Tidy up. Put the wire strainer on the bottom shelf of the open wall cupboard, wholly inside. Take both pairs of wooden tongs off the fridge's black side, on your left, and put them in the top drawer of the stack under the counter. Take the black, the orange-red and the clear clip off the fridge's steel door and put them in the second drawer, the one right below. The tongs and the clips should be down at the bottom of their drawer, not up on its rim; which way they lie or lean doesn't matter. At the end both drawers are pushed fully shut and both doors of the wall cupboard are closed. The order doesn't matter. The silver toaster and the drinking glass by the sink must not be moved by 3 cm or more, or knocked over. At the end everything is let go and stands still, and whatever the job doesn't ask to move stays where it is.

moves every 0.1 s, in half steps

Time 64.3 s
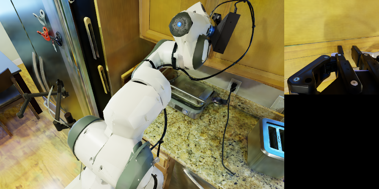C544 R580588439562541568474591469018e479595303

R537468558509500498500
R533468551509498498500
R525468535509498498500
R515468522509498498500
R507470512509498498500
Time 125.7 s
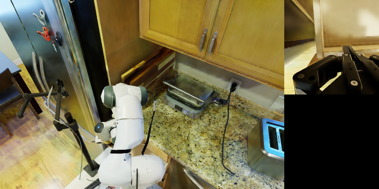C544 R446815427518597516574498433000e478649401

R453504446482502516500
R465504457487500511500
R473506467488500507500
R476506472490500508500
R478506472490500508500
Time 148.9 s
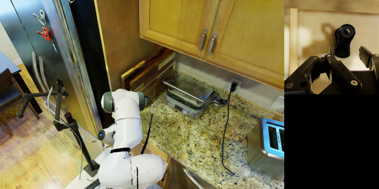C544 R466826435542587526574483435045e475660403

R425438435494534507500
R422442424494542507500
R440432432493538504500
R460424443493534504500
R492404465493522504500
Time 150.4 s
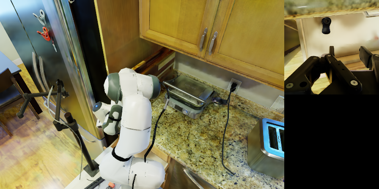C544 R460773427530595505567482428045e489615380

R532374497492490508500
R530378497492492506500
R530382497495492505500
R526386496497492503508
R526388496497492503508
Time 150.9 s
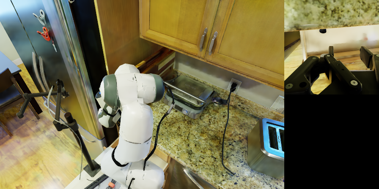C544 R463753429525597502572483433050e489602362

R524394493500494502505
R524398493500494500500
R522402493
R523402491500494498500
R523398489499496496500
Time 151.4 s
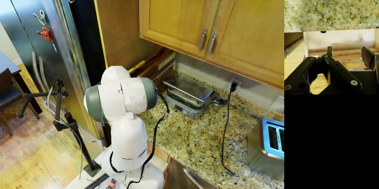C544 R466736430522597504575486435052e482595344

R524394487499496494500
R518390486501496494500
R512388484501496494500
R511380480503496495500
R509372478503496495500
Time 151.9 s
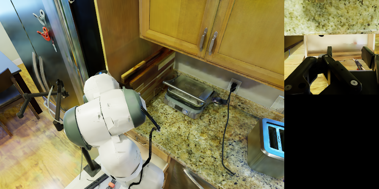C544 R469717430524597508576486437052e473593324

R506360477505498495500
R504352476506498493500
R498340475508498494500
R496332472510498494500
R489322471512498493500
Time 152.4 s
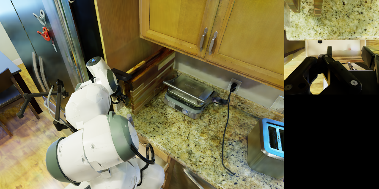C544 R470689429530594517577487437052e469597303

R485316470514498493500
R468314470514496491500
R458316471516496492500
R437324472519494490500
R424332475521494489500
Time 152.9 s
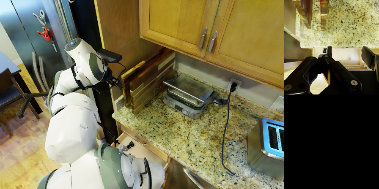C544 R464654425534588534578493438052e466604286

R407346478524492485500
R394356481527494484500e488514483
R379370483529496482500e483508494
R366378486529496482500
R358388491531498483500
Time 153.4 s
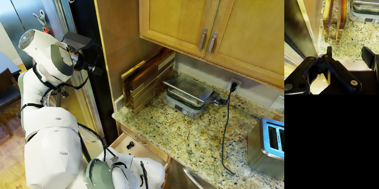C544 R441626422537574556584499445052e464608279

R355392494530498485500
R355392496532498485500
R358392499532500485500
R357390503534500486500
R358390507534500486500
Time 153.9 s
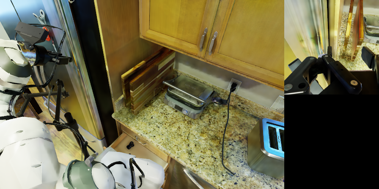C544 R412606420539554575588503453052e456611281

R362392518534500486500
R365394529534500486500
R378402553532502487500e416500593
R390406572530504487500e412502608
R408418599525506490500
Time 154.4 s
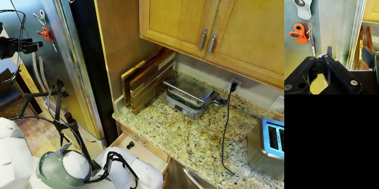C544 R388589424541530586590501456052e442614290

R422426619522506493500
R443436632518506494500
R457440636515506495500
R473450613513506499500
R482454590508504500500
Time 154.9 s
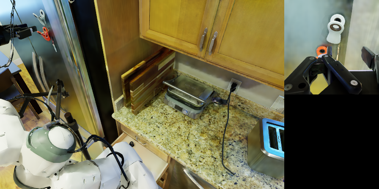C544 R377583445546517587589498454052e428618310

R491460553506502501500
R495464528
R500470510
R502474507
R506478508
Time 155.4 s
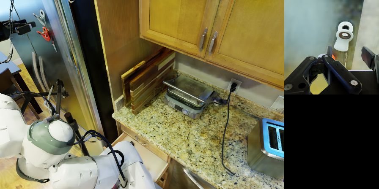C544 R375581449546515588589499454052e426619316

R510480511
R512484511
R510490509
R508496502
R505500497
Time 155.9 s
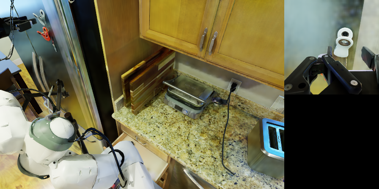C544 R376578450547514587588500453052e426619318

R501502494
R501504496
R500504498
R500504498
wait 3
R508506516
R517508533
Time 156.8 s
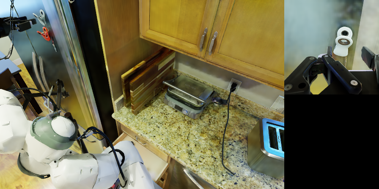C544 R377578450546516587588500453052e427618319

R523510549
R524510561
R522506563
R517504560
R508502543
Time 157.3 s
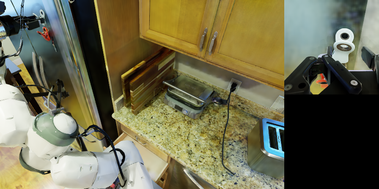C544 R382580458548517586587499451052e427618322

R499500529
R493498519504496501494
R490496514504496501494
R490496514
R495496513
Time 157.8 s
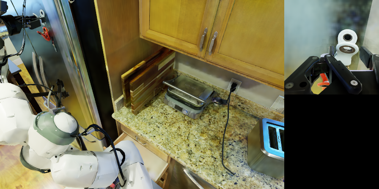C544 R382581460547517587588499452046e427618323

R498496510
R499498506
hold
hold
hold
hold
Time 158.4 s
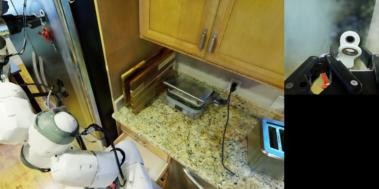C544 R382580461547516587588500453046e427618323

R499498498502500500494
R499498498500500500494
R500498498500500500495
hold
hold
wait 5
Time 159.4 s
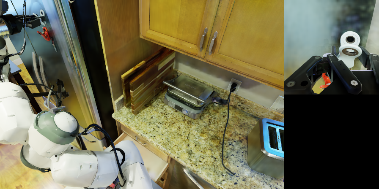C544 R382580461546516587588500453040e427618323

R500500498500500500460
R500500498500500500460
R500500498500500500464
R500500498500500500467
R500500498500500500467
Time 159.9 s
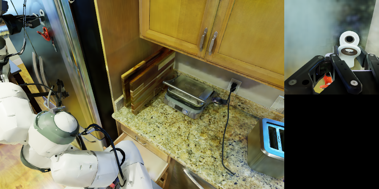C544 R382580461546516587588500453032e427618323

R500500498500500500467
R500500498
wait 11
R501504502
R501504502
R501504502
R501502502
hold
hold
hold
R478500445498500501490
R454498390495500503490
R458512350486496507490
R470526332477494509490
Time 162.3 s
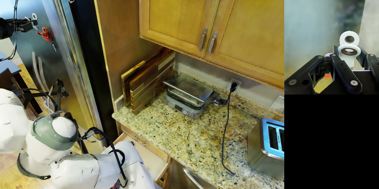C544 R376581448545519587589500455032e429617316

R514552349466494512490
R549574372457494518490
R586592409450498521490
R606602437448502520490
R628612463448506520490
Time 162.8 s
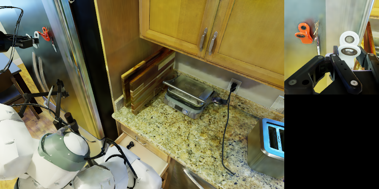C544 R388591426542541581589500453032e442610298

R641618476448510520490
R650620483448514518490
R653618481450514519490
R651614479451514517490
R650610474453514517490
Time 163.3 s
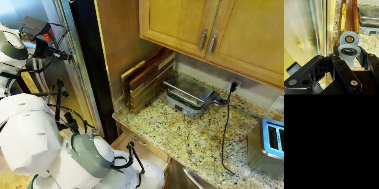C544 R419611424544567560582497443032e457604293

R649606470453514517490
R649604470455514518490e555488486
R645606469455514518490e548490489
R641610470455512518490
R627622475457510516490
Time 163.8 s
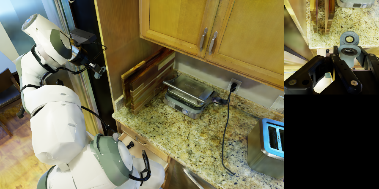C544 R450631421541585533574490434032e467601291

R616632481459510517490
R594648488464508514490
R577658496468506515490
R551668508474502512490
R537674517479498511490
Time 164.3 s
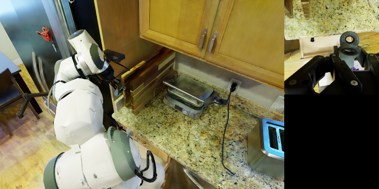C544 R469661420536593510569481430032e470598296

R519678523483496510490e515476565
R508680529486496509490e515474582
R497676530488498507490
R493670531490500506490
R489660530493500502490
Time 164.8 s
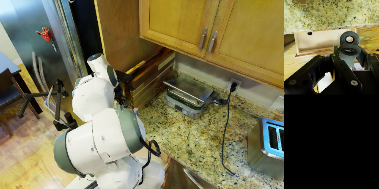C544 R471695423531595500570478432032e473594311

R487650530494500499490
R483638527
R479628526
R475618525498498500490
R474612523
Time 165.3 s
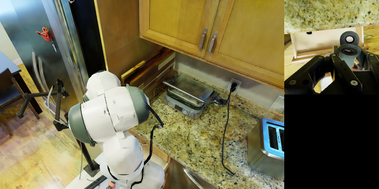C544 R470722424532595497569475432032e477593331

R473604520500498500490
R469600519500500498490
R467596517
R463594518
R458592519504500501490
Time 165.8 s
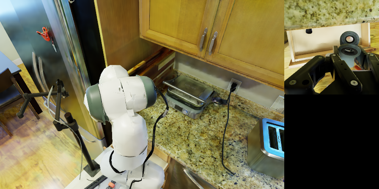C544 R467741423534594496568472432032e482596350

R457592518
R455588518504500499490
R455586518
R455580518505500497490
R455578518507500498490
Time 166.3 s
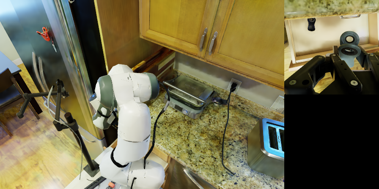C544 R462757421536593496566471431032e486604366

R457574518507500498490
R459574517507498498490
R459572517507498498490
R459574517507498498490
R459574517507500498490
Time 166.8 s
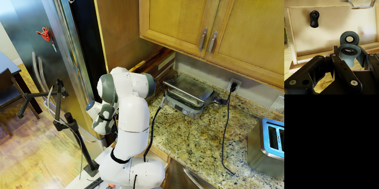C544 R457771419539592498565471430032e483613378

R461576517507500498490
R465576518507500498490
R469576519507498498490
R475576519505498497490
R479576520504498499490
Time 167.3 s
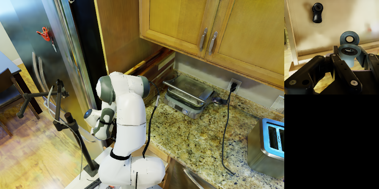C544 R453785417541591499564470429032e479624388

R485576521506496499490
R489576520506496501490
R493576519506496501490
R498574518504496501490
R502572519503496503490
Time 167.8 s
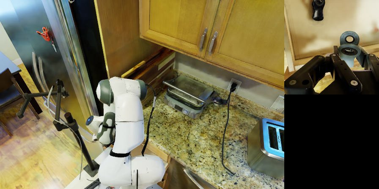C544 R455798416543590499564469430032e476634394

R506570520503496503490
R509566521503494505490
R513564522503494505490
R517562523503494505490
R518560521503494505490
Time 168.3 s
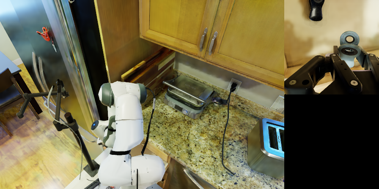C544 R460810416542591499566469432032e476643398

R520558521503494505490
R520558521503494505490
R520558521502494507490
R520560519502494507490
R520560519502494507490
